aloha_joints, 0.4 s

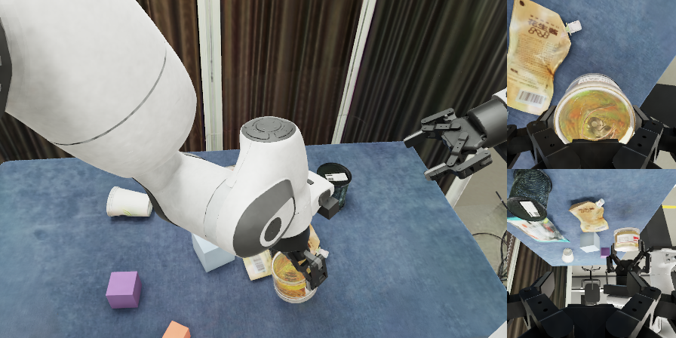R joints -1 14 -34 -117 47 83 -10, 459 -340 262, -6 83 -55, -100 -7 1, 85. L joints 1 8 -46 -147 -8 160 -33, 322 -108 111, -1 -19 -98, -76 -63 14, 81. Camera -57 -3 722, 73 -5 -68, -4 -100 3
[0.019, 0.138, -0.811, -2.572, -0.134, 2.794, -0.574, 0.95, -0.011, 0.251, -0.597, -2.037, 0.820, 1.454, -0.173, 1.00]

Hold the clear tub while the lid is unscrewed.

[0.281, 0.025, -1.060, -2.656, -0.962, 2.854, 0.216, 0.48, -0.011, 0.251, -0.597, -2.037, 0.820, 1.454, -0.173, 1.00]
